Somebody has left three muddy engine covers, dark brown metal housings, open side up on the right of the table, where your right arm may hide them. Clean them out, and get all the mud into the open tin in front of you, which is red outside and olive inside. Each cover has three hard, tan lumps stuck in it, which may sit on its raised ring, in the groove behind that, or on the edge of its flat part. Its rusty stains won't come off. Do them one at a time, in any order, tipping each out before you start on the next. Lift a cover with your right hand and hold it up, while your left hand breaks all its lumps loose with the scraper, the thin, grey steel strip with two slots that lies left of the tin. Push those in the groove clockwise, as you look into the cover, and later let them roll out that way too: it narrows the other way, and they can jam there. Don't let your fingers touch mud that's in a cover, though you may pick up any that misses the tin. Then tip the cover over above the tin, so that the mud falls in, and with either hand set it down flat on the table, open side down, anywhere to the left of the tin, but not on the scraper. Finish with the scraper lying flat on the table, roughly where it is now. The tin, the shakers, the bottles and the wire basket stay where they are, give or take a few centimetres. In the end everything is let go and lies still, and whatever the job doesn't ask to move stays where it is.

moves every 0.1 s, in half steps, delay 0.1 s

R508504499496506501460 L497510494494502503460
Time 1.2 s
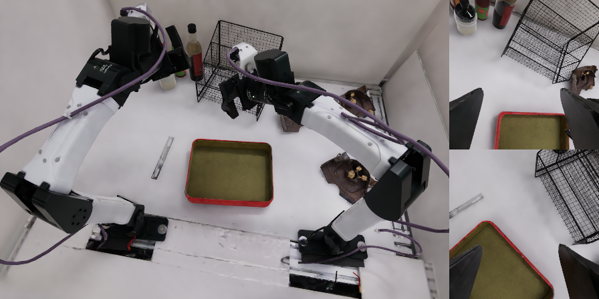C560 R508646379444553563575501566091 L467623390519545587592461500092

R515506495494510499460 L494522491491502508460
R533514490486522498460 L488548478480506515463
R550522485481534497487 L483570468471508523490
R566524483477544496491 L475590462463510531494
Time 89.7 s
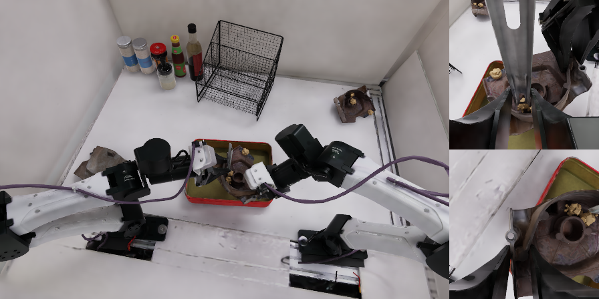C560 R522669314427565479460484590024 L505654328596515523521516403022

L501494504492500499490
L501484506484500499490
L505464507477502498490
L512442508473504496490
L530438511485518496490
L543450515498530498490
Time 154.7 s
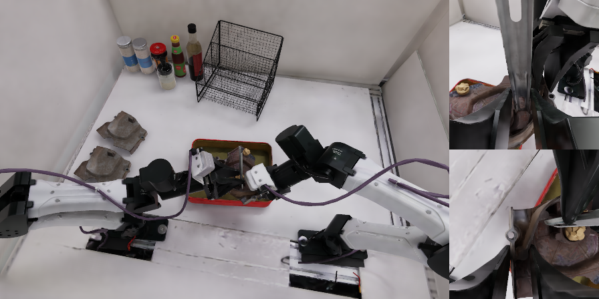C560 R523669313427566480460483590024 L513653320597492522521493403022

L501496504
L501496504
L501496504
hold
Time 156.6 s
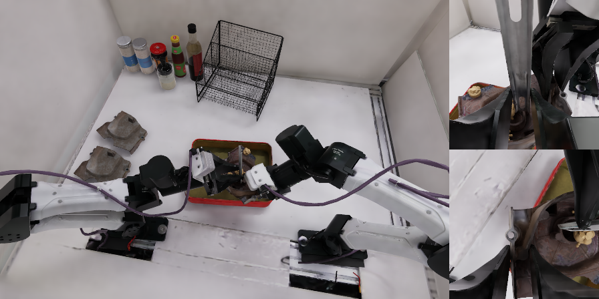C560 R523669314428566481460482590024 L512653324597492522523503403022

L503484508507502503490
L503482506506502501490
L503480506
L503480504
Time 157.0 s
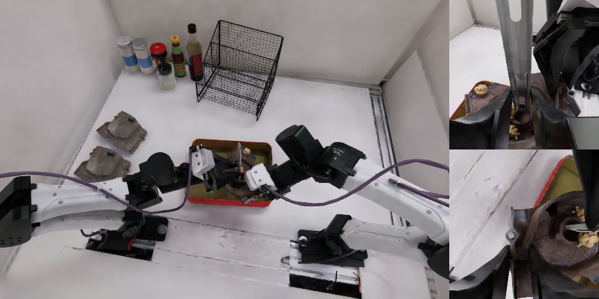C560 R523669314428566481460482590024 L512654326597493523523504403022

L504480501
L504480501
L505480503
L503482504
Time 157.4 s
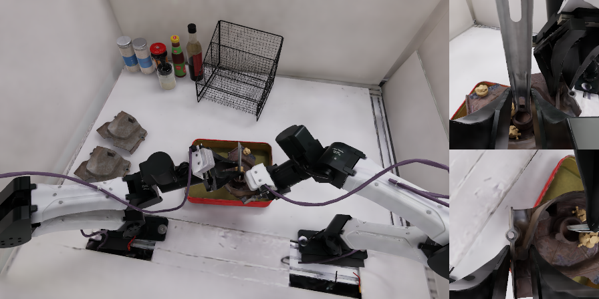C560 R523669314428566481460482590024 L512653326597492522523504403022

L502490502
hold
L500504500
hold
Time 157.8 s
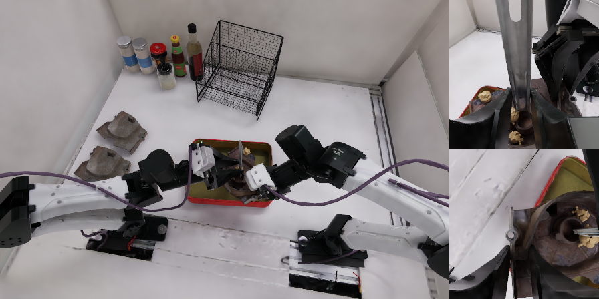C560 R523669314427566481460482590024 L512651326597492522523506403022

hold
hold
hold
hold
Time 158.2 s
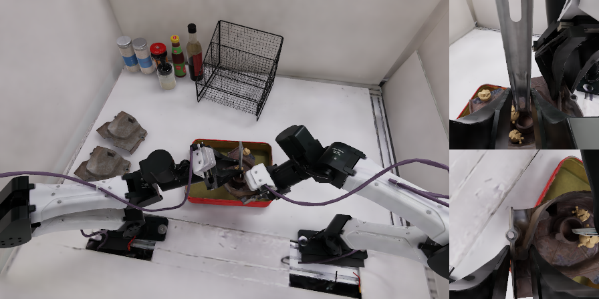C560 R523669313427566480460483590024 L512652326597493522523506403022

L498484502496500499490
L497472505492502499490
L502464514494512499490
L507464519498520498490
L518486525507534503490
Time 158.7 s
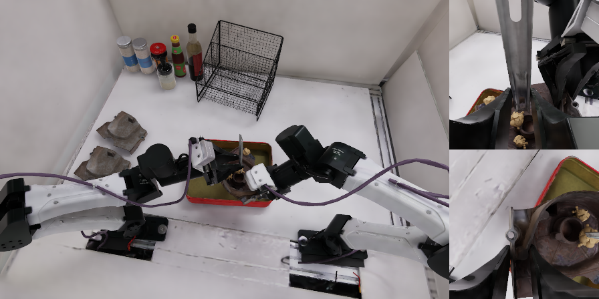C560 R523669313427566480460483590024 L512646329597491522523506403022

L530506519513548506490
L533518513517552505490
L527514504520550501490
L518500489521542494490
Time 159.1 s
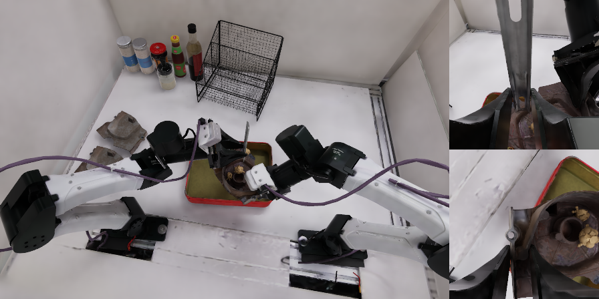C560 R523669313427566480460483590024 L516650337600498508509507401022

L509482482522532488490
L506486487518520489490
L501500492513512492490
L500508498507506495490
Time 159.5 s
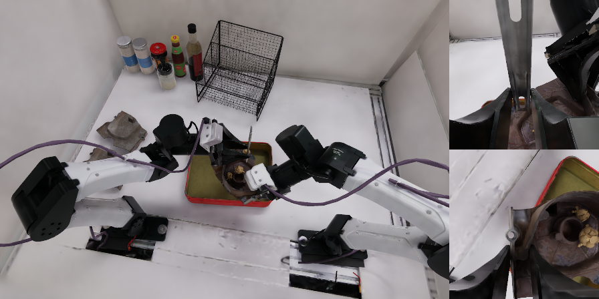C560 R523669313427566480460483590024 L517650336600496493494513401022

L498516500505504495490
L498522500
L496526499
L495530497
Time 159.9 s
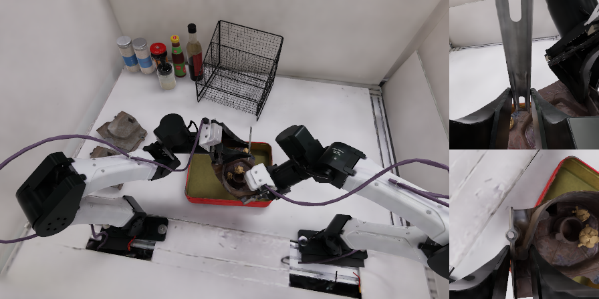C560 R523669313427566480460483590024 L518650337599493491492517402022

L493530495
L493528495
L493526495
L493526495497500505490
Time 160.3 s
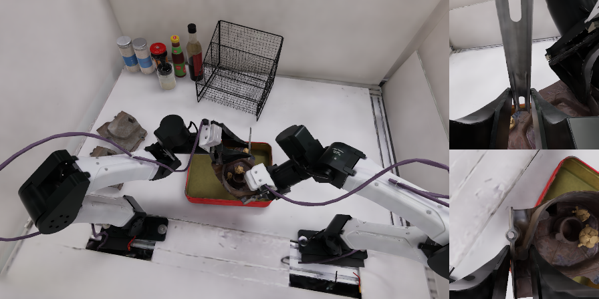C560 R523669313427566480460483590024 L518650337599492490492518402022

L493528495495498505490
L493524497495498505490
L496516499
hold
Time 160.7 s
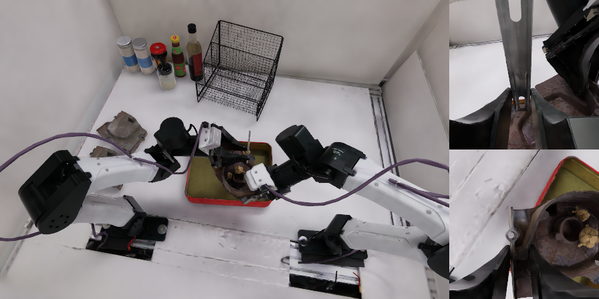C560 R523669313427566480460483590024 L518653336599494491492516402022

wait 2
L499500508
L501500516500500498490
L500500524
L503500528
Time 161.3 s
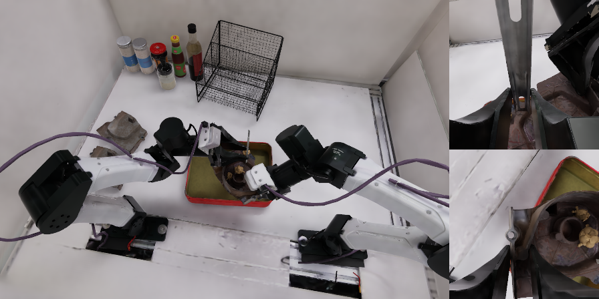C560 R523669313427566480460483590024 L517654338599494492493516402022

L504492522501504496490
L505482517503504493490
L506482523503500495490
L507482529
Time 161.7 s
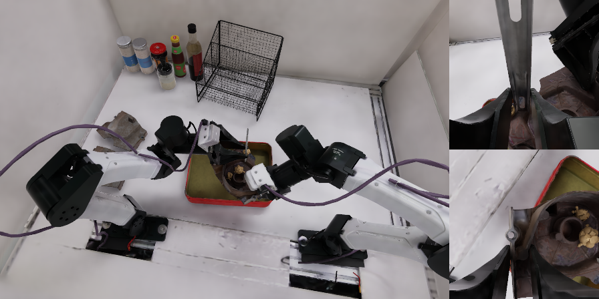C560 R523669313427566481460483590024 L517656340599493489491515402022

L508482533
L506482537503496495490
L507482531503496495490
L508484521
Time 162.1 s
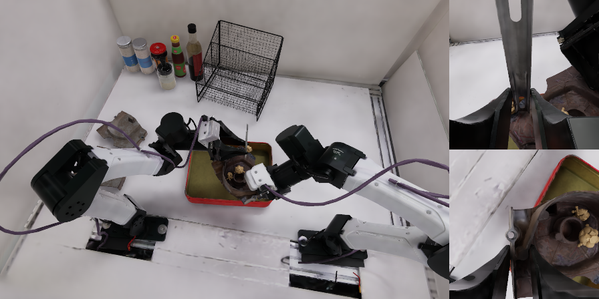C560 R523669314428566481460483590024 L517656343599493491492515401022

L508484511
L506484509
L506484509
L508484509
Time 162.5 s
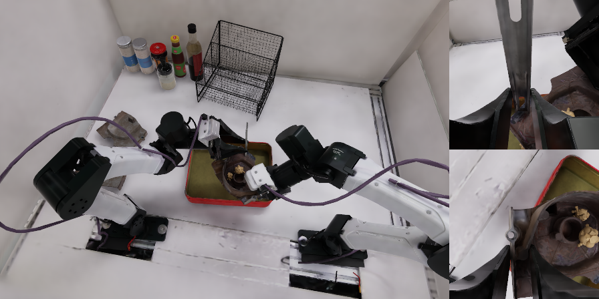C560 R523669313428566480460483590024 L517656344599492491493516402022

L507486505
L504492501
hold
hold
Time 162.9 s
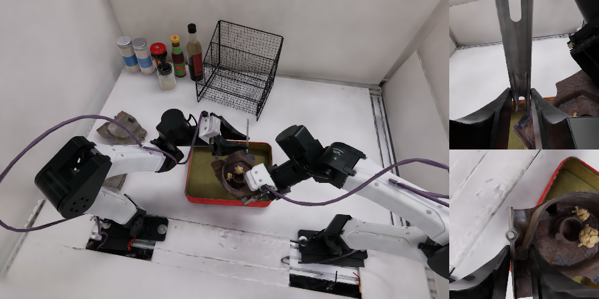C560 R523669313427566480460483590024 L518654345599491491493517402022

hold
L500492498
L500482498
L496460501495498505490
L488442502493494507490
L468434505486486513490
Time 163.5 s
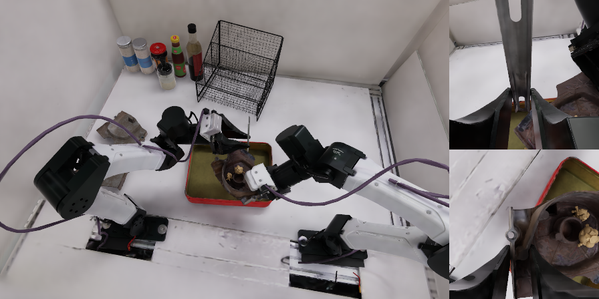C560 R523669313427566480460483590024 L518651346599492491492516402022

L451440512479478518490
L435472521468468526490
L428500528459462533490
L423532527454458538490
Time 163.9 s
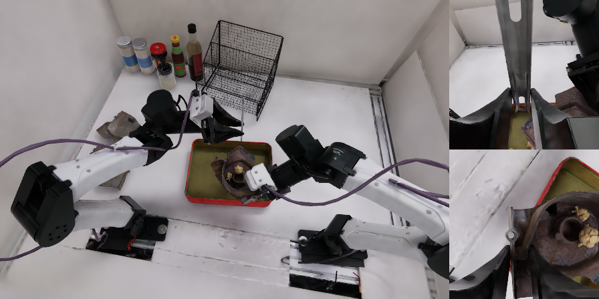C560 R523669313427566480460483590024 L512637347600495499500511401022

L421550523452458539490
R494502501498502502490 L420570518452458541490
R490502500497504505490 L417580512454460540490
R471500497489512510490 L417582510458460540490
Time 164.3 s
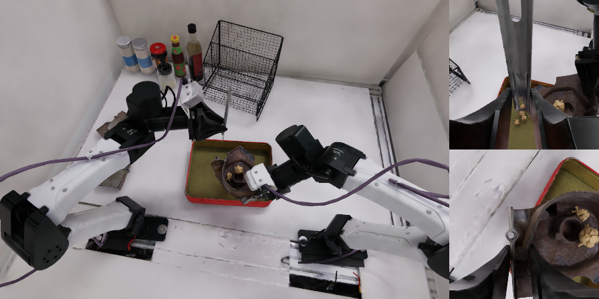C560 R522669314427565480460482590024 L501639350598512518519492402022

R456502491480518515490 L414580508462462539490
R437506484473524523490 L414576506464462539490
R426510484466530526490 L414570504466464538490
R418506485463534531490 L413568500466466538490
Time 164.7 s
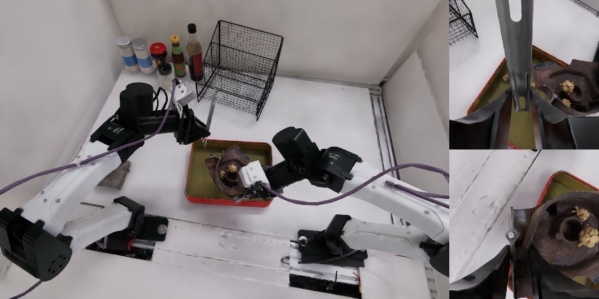C560 R516668312421558482467485593024 L489649353589533532540479411022

R412496493463538535490 L413568499466466538490
R407492500466540536490 L412568497466468538490
R406492506466542536490 L412570497466470540490
R415488512468544536490 L415574498464470541490
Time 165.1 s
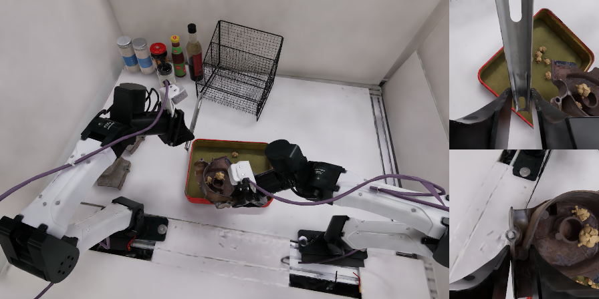C560 R504669308412544484480498598024 L477657355575552540559473424022

R424482519470546538490 L416576498464472541490
R440474528474548537490 L418578498464472541490
R453470534478548536490 L418578498465474542490
R466468538480548536490 L418576498465476542490
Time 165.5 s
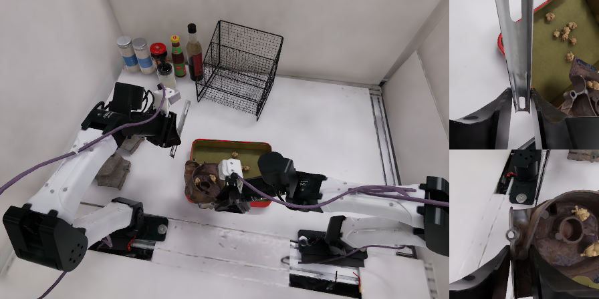C560 R494669307405531493496510599024 L466667356558571540575472440022

R472470539482546536490 L419574499465476542490
R476472539481546534490 L419574499465476542490
R478474540481546534490 L418572498465478542490
R482472539479546534490 L430576496465480544490
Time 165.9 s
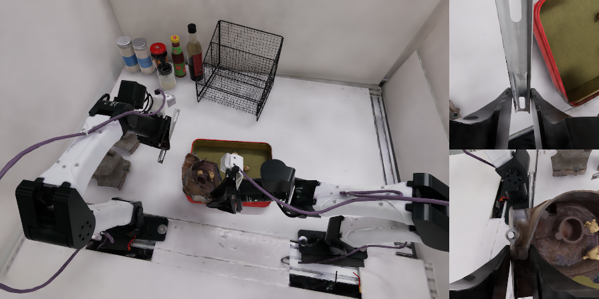C560 R489666309402519506510520598024 L456678358538587531587477456022

R485470541479546534490 L438578492463480545490
R492468546477544534490 L456586489463482543490
R496464549473542533490 L470590489463480543490
R503464554471540531490 L482584489469484536490
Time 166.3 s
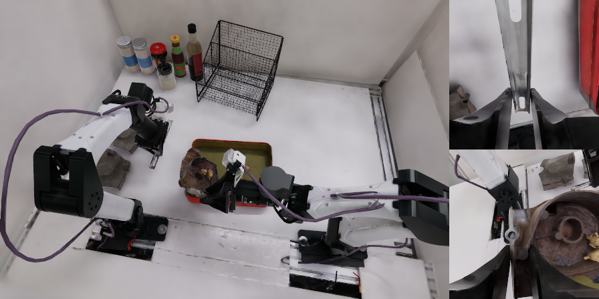C560 R486664312402509520522530593024 L448691358518597516594487468021

R507464556467538530490 L488578492479488530490
R509466555465536530490 L489562494489490520490
R510466557464536528490 L488556492494494515490
R512464561462534529490 L489546486496498511490
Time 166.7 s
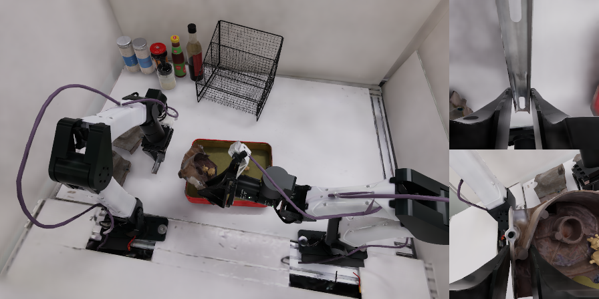C560 R485660316405503530529545584024 L448701359506600506597495475022

R513462563463534531490 L491538481495500509490
R519458566461530533490 L493526481495502507490
R523454565460526537490 L494520479495502505490
R532452568458520542490 L494516477493502505490
